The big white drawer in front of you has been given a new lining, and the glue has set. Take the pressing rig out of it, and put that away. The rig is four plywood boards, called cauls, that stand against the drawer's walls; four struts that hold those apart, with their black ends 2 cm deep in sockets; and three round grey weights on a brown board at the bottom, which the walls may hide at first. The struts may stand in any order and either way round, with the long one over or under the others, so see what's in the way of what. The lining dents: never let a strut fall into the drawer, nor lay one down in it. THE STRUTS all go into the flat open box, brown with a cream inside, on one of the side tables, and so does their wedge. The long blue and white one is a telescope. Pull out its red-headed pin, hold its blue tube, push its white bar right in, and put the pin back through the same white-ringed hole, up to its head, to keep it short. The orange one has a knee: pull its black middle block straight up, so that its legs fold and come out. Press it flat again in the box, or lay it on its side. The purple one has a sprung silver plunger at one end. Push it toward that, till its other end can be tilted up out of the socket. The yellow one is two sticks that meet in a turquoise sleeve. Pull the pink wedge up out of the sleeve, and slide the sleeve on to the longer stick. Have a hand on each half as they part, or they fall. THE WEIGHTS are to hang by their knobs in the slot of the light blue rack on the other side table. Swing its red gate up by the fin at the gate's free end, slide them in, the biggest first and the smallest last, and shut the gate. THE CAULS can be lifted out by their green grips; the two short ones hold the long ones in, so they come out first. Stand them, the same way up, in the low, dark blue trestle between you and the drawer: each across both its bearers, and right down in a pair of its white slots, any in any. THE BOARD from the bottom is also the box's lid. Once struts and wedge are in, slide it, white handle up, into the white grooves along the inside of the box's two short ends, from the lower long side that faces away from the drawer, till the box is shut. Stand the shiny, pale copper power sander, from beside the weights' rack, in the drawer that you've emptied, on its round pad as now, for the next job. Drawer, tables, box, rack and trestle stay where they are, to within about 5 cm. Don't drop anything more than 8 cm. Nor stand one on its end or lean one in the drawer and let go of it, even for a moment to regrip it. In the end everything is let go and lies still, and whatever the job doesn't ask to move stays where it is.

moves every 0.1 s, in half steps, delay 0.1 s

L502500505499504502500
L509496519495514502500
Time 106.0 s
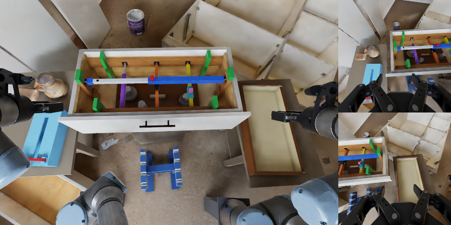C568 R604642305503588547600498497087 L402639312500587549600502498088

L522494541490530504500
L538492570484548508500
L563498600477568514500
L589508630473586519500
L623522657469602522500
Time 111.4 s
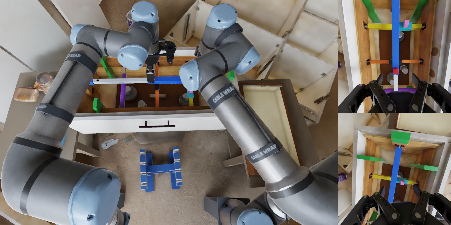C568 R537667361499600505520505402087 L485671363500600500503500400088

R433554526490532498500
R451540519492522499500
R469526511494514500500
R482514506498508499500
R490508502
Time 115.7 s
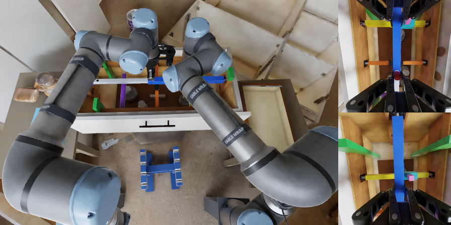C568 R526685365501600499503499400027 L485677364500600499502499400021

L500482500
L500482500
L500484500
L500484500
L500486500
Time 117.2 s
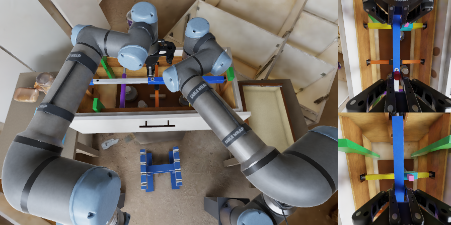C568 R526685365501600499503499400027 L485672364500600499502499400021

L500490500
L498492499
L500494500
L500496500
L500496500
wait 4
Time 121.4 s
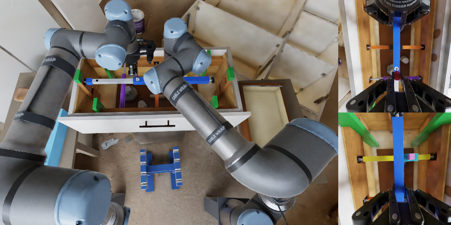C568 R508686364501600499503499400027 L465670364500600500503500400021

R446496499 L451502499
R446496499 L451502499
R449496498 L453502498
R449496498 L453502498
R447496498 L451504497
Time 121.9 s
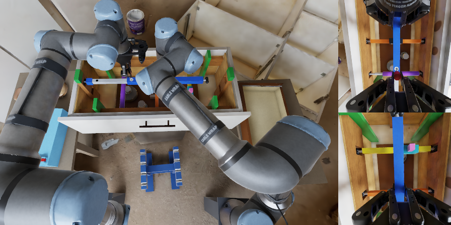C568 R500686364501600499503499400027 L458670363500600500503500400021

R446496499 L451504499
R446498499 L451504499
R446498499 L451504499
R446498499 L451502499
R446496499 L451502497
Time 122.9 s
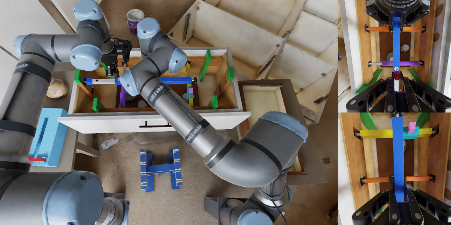C568 R486686363501600499503499400027 L444670363500600500503500400021

R446496499 L451504499
R447498498 L451502497
R446498499 L451502499
R449498498 L453502498
R449496498 L451502497
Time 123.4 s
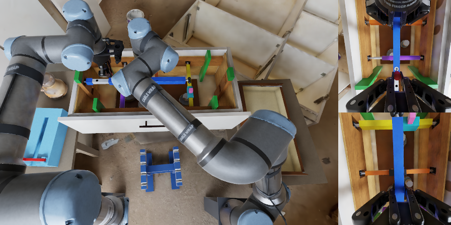C568 R479686363501600499503499400027 L436670363500600500503500400021

R449496498 L453504498
R449496498 L453504498
R451496499 L455504499
R459496500 L463502500
R461498499 L466502499
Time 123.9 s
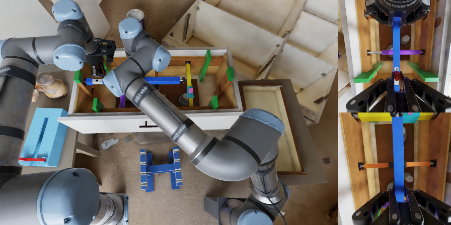C568 R472686363501600499503499400027 L430670362500600500503500400021

R466498499 L470502499
R468498500 L470502499
R468496500 L473504497
R470496499 L475504498
R472496499 L477504499
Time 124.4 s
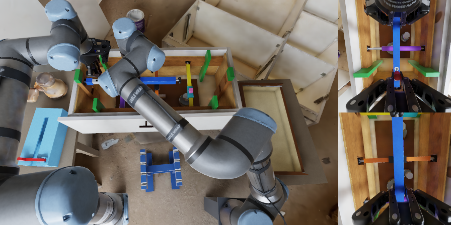C568 R468686363501600499503499400027 L425670362500600500503500400021

R475496498 L478504500
R477496499 L481502499
R478498500 L483502499
R480498501 L487502499
R483498499 L489502500
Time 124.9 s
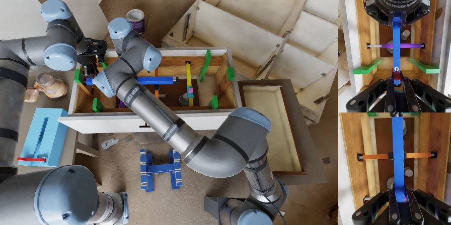C568 R464686363501600499503499400027 L422670362500600500503500400021

R483496499 L492504499
R485496500 L494504500
R486496498 L494504500
R487496499 L494504500
R487496499 L494502500
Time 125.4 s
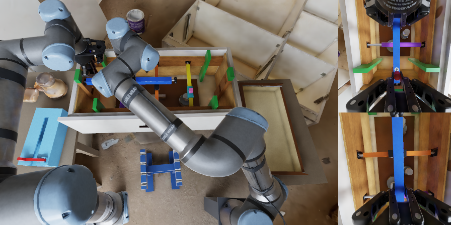C568 R462686363501600499503499400027 L421670362500600500503500400021

R487496499 L496502500
R487496499 L496502500
R487498499 L496502498
R487498501 L496502498
R487498501 L496502498
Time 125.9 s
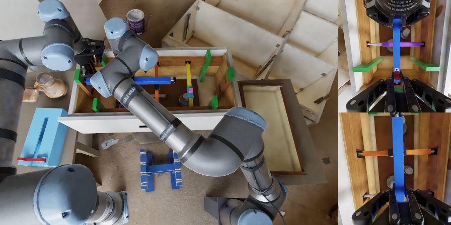C568 R461686363501600499503499400027 L420670362500600500503500400021

R487496501 L496502498
R487496499 L496502500
R489496500
R492496499
R492496499
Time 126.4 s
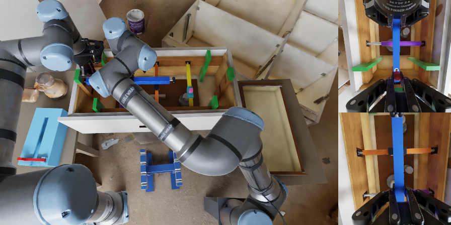C568 R460686363501600499503499400027 L419670362500600500502500400021

R492496499
R492496499
R492496499
R492496499
R492496499
R492496499
R492496499
R492496499
R492496499
R492496499
R492496499 L498506499
R492496499 L496514498
R492498499 L496518498
R492498499 L497522497
R492498499 L497522497
R492496499 L497520497
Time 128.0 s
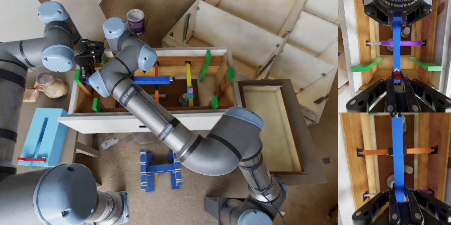C568 R460686363502600499503499400027 L419672362500600500503500400021

R492496499 L496520498
R492496499 L496518498
R492496499 L498516499
R492496499 L499516497
R492496499 L499518497
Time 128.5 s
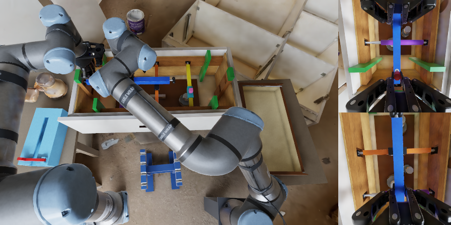C568 R460686363502600499503499400027 L419674362500600500503500400021

R492496499 L499516497
R492496499 L499514497
R492496499 L501514498
R490496498 L501514498
R492496499 L501512498
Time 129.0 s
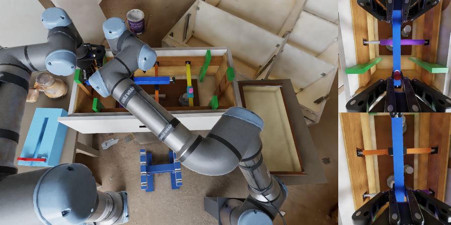C568 R460686363502600499503499400027 L419676362500600500503500400021

R492496499 L501512498
R492496499 L501512498
R492496499 L499512497
R492496499 L499512497
R492496499 L499510497
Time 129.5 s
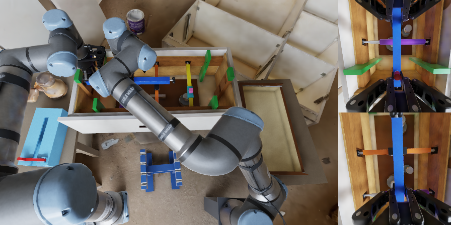C568 R460686363502600499503499400027 L419678362500600500503500400021

R492496499 L501510498
R492496499 L501512498
R492496499 L501512498
R492496499 L501512498
R492496499 L499510497
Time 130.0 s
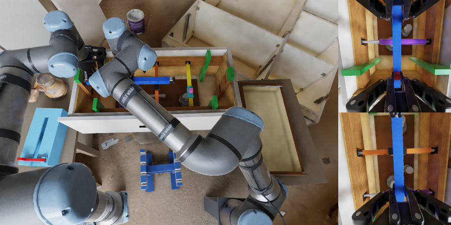C568 R460686363502600499503499400027 L419679362500600500503500400021

R492496499 L499508497
R492496499 L499506497
R492496499 L501506498
R490496498 L501506498
R490496498 L501506498
R492496499 L501506498
R492494499 L501506498
R492494499 L499506497
R492494499 L499506497
R492494499 L499506497
R490494498 L501506498
R490494498 L501506498
R490494498 L501506498
R492494499 L501506498498500499520
R492494499 L499506497498500499520
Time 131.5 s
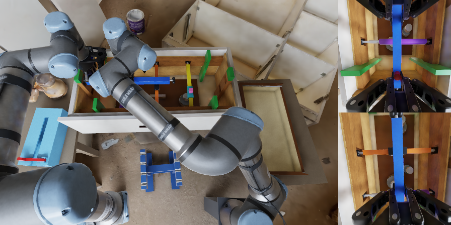C568 R460686363502600499503498400027 L419679362500600500503500400021

R492494499 L499506497498500499520
R490494498 L499506497498500499520
R490494498 L501504498498500499515
R490494498
R492494499
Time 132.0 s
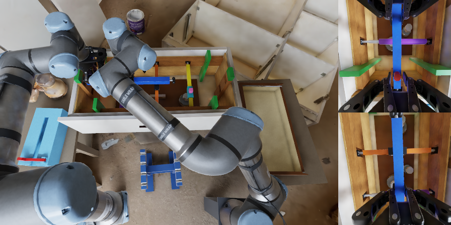C568 R460686363502600499503498400027 L419680362500600500503500400041

R492494499
R492494499
R490494498
R490494498
R490494498
R492496499 L499486502500500500512
R492496499 L500476500500500500512
R492496499 L500464500500500500512
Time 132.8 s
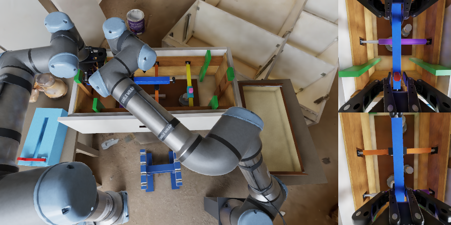C568 R460686363502600499503499400027 L419680362500600499503499400041

R492496499 L500462500500500500512
R490496498 L500456500
R490496498 L498452499
R490496498 L499450497
R490496498 L499452497
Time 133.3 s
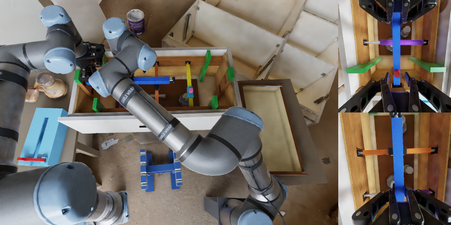C568 R460686363502600499503499400027 L419674362501600499503499400053

R501496498 L501464498
R509496499 L501476498
R516496498 L500484500
R522492498 L500490500
R523492501 L500494500
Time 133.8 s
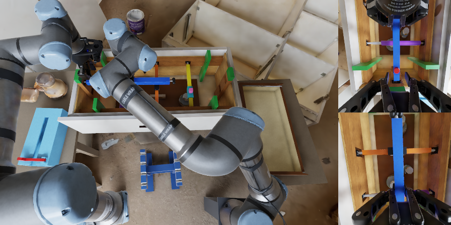C568 R461687363501600498503498400027 L418670362501600499503499400053

R524492504 L501496498
R523492503
R523492503
R521492502
R519492501
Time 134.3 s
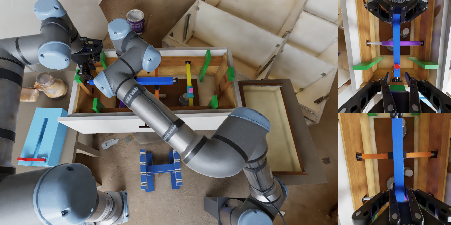C568 R464687363501600498504498400027 L418669362500600499503499400053

R516492502
R516492502
R514492502
R512492503
R508490501
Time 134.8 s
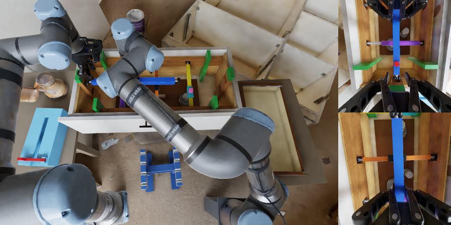C568 R467686363501600498504498400027 L418669362500600499503499400053

R506488502
R506486502
R504486502
R504484502
R504484502
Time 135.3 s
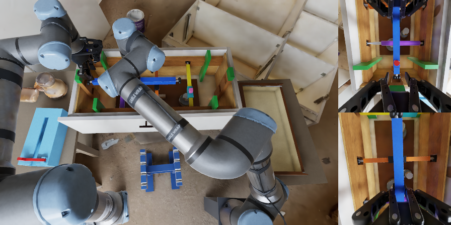C568 R468686363501600498504498400027 L418669362500600499503499400053

R504482502
R503482503
R503482503
R503482503
R504482502
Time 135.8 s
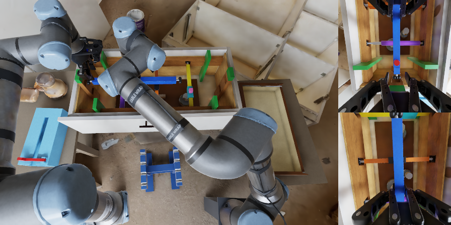C568 R468685363501600498504498400027 L418669362500600499503499400053

R504484502
R502484501
R501486503
R501488503
R501490503
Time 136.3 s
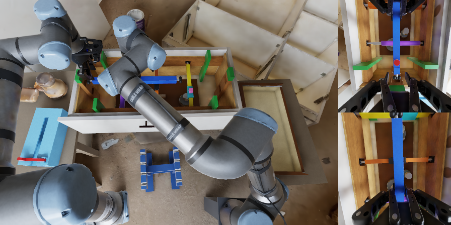C568 R468684363501600498504498400027 L418669362500600499503499400053

R501490503
R499492502
R499492502
R500496500
hold
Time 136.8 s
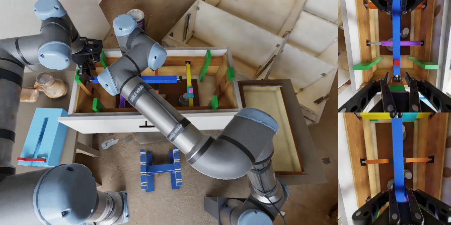C568 R468683363501600499503499400027 L418669362500600499503499400053

hold
hold
hold
hold
hold
hold
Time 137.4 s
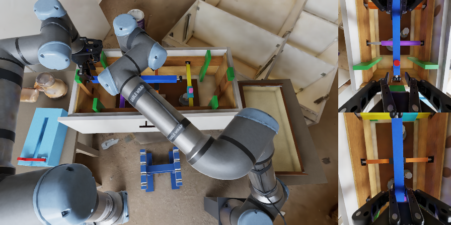C568 R468682363501600499503499400027 L418669362500600499503499400053

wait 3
R504498502
R517492505500496500490
R540484508500492500490
R569474511500486500490
R600462515500478500490
R629454517500472500490
R658446516500466500490
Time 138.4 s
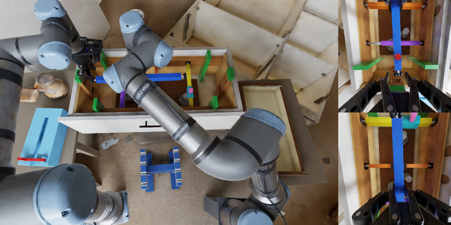C568 R476680364501600499509499400027 L418669362500600499503499400053

R684440511500460500490
R704436504500456500490
R723434495502450501490
R736434483502448501490
R749436469502444501490
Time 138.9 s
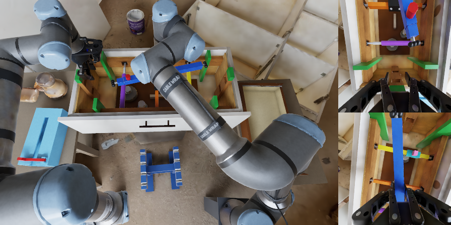C568 R503671366501600499529499404027 L418669362500600499503499400053

R754440456502442501490
R694456459500456500490
R694462448500454500490
R695466436500452500490
R710468420500448500490
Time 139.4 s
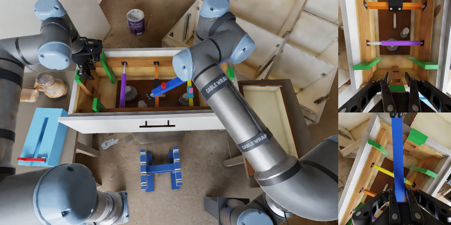C568 R537663360500600500553500415027 L418669362500600499503499400053

R720470407500444500490
R719476396500444500490
R709482387500444500490
R694488381500446500490
R675494380500448500490
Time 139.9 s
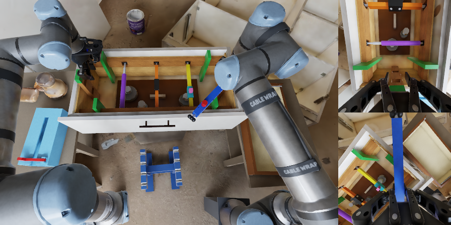C568 R569659347500600500575500433027 L418669362500600499503499400053

R657500383502452501490
R637504390502456501490
R617506401502462501490
R594506413500468500490
R573506428500474500490
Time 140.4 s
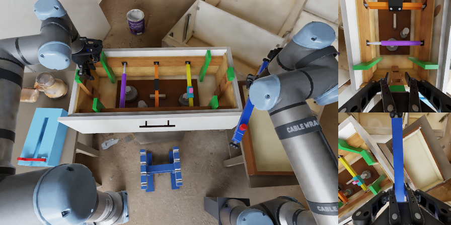C568 R592658330500600500588500453027 L418669362500600499503499400053

R552506448500482500490
R533504466500488500490
R519504480500494500490
R511502489
R504502495
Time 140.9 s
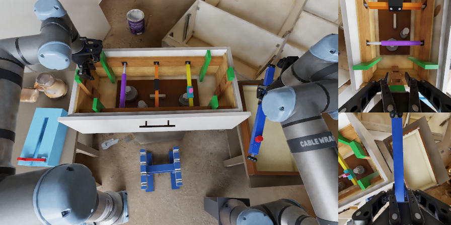C568 R599659322500600501592500462027 L418669362500600499503499400053

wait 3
R507512505500496500490
R525542517500490500490
R554590531500480500490
R588644543500470500490
R621692542498460499490
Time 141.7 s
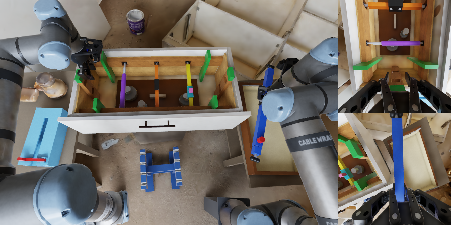C568 R602664324500600501594500466027 L418669362500600499503499400053

R647724531498454499490
R621682517498464499490
R626686500500462500490
R622678483500464500490
R615670472500466500490
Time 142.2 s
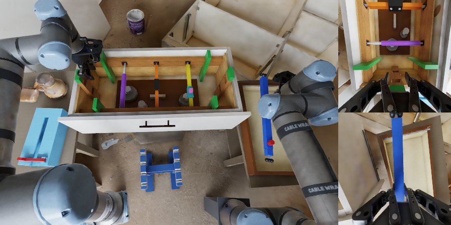C568 R621692328500600500599500485027 L418669362500600499503499400053

R595640470500472500490
R566598476500480500490
R539558484500488500490
R521532491500494500490
R510516496
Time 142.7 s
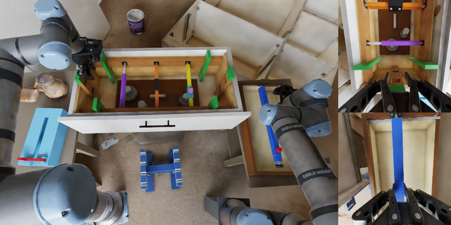C568 R634711325500600501600500499027 L418669362500600499503499400053

R505508498
R503504499
hold
hold
hold
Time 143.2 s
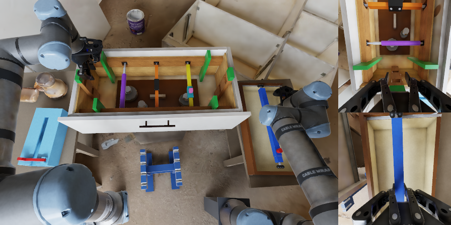C568 R635712324500600501600500499027 L418669362500600499503499400053

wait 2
R497512501
R497524501
R497534501
R498536499
R498540499
R498542499
R498546499
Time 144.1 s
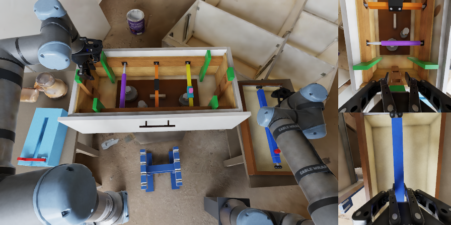C568 R635717324500600501600500499027 L418669362500600499503499400053

R500542500
R500542500
R500544500
R500546500
R498542499
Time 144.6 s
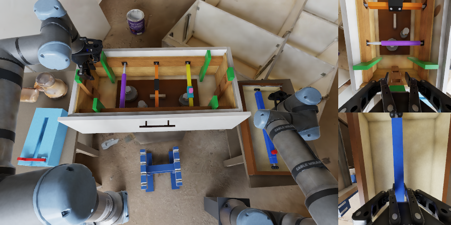C568 R635723324500600501600500499027 L418669362500600499503499400053

R498534499
R498528499
R500522500
R500520500
R500514500500500500514
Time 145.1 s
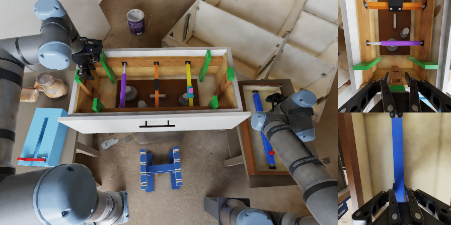C568 R635728324500600501600500499027 L418669362500600499503499400053

R500510500500500500509
R500506500500500500509
R500504500498500499509
hold
hold
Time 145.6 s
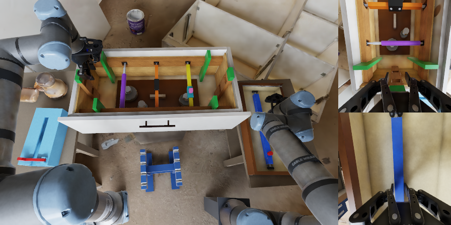C568 R635730324500600501600500499036 L418669362500600499503499400053

hold
hold
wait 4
R500488500
R500476500
R498464499
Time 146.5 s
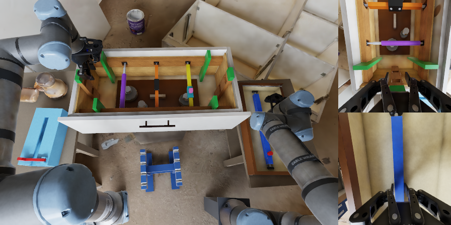C568 R635730324500600500600500499036 L418669362500600499503499400053

R500454500
R500450500502500501516
R500450500502500501516
R500448500502500501516
R500460500502500501516
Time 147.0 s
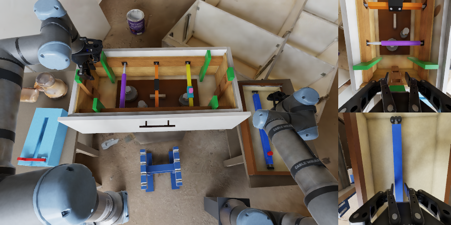C568 R634723324500600500600500499043 L418669362500600499503499400053

R500472500
R500484500
R500492500
R500496500
hold
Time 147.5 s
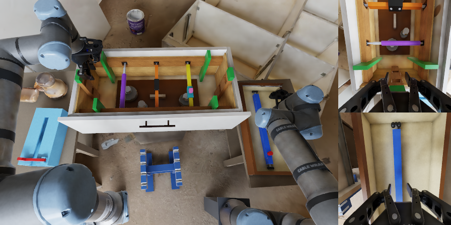C568 R634719324500600500600500499052 L418669362500600499503499400053

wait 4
R493490506
R474458522498500499500
R443412544497498501500
R406358559495498502500
R374308565495498502500
